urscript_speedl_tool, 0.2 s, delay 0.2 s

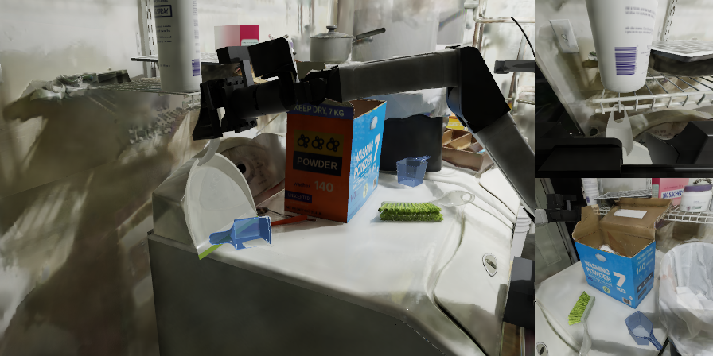R -114 179 819, -82 23 53, 54 0 84, 73. Camera 403, 0 32 95, 100 0 0

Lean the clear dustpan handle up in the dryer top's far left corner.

speedl(in_tool([0.019, 0.014, -0.068, -0.02, 0.04, 0.03]), a=5)
rq_move(0)
